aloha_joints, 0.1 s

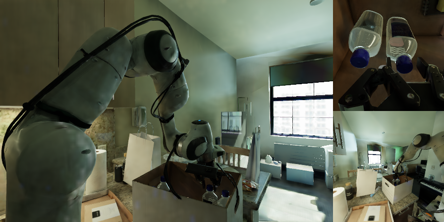R joints -8 30 4 -122 10 173 -17, 650 -49 178, 33 2 -94, -7 100 0, 51. Camera -111 -358 547, 80 60 0, 60 -80 -1
[-0.134, 0.525, 0.073, -2.136, 0.173, 3.013, -0.298, 0.58]

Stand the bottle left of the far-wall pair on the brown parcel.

[-0.132, 0.525, 0.072, -2.135, 0.171, 3.021, -0.301, 0.59]
